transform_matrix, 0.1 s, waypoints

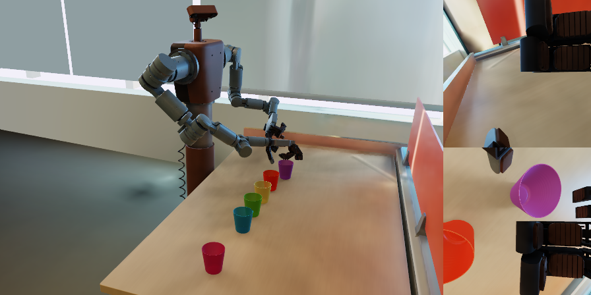R 457 8 96, 4 -14 -99, -95 -32 1, 113, tips -76 -53 120, -109 -179 111, -87 -195 105, -14 -82 62, 6 -92 53. L 362 368 87, 83 32 -46, 31 -95 -11, 146, tips -81 47 121, -118 210 87, -92 222 83, -12 83 61, 8 92 53. Base. Head -31 54. Camera 896 -1811 842, -37 86 -34, 92 39 0
right matrix: 0.321 -0.946 0.039 0.457 -0.937 -0.323 -0.136 0.008 0.141 0.007 -0.990 0.096; gripper: 0.113; thumb: -0.076 -0.053 0.120; index: -0.109 -0.179 0.111; middle: -0.087 -0.195 0.105; ring: -0.014 -0.082 0.062; little: 0.006 -0.092 0.053
left matrix: 0.473 0.307 0.826 0.362 0.056 -0.946 0.320 0.368 0.879 -0.105 -0.465 0.087; gripper: 0.146; thumb: -0.081 0.047 0.121; index: -0.118 0.210 0.087; middle: -0.092 0.222 0.083; ring: -0.012 0.083 0.061; little: 0.008 0.092 0.053
base: 0.000 0.000 0.000
head: -0.545 0.950

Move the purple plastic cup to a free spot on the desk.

right matrix: 0.311 -0.949 0.058 0.459 -0.939 -0.316 -0.137 0.010 0.149 -0.012 -0.989 0.076; gripper: 0.116; thumb: -0.075 -0.053 0.120; index: -0.109 -0.178 0.111; middle: -0.086 -0.194 0.105
left matrix: 0.474 0.307 0.825 0.362 0.057 -0.946 0.320 0.368 0.879 -0.105 -0.466 0.087; gripper: 0.147; middle: -0.092 0.222 0.082
head: -0.543 0.947
